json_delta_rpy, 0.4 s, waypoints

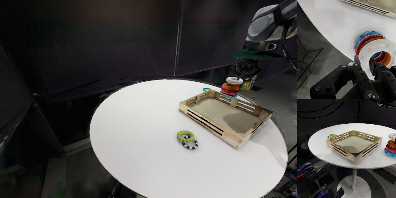R 582 -226 115, 1 1 -100, 95 31 1, 23. Camera 283 553 379, 77 -41 -49, -49 -87 -4

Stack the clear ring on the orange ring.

{"arm": {"position": {"x": 12.9, "y": -5.8, "z": -6.9}, "rotation": {"roll": -0.5, "pitch": 0.5, "yaw": 0.1}, "grip": 0.00}}
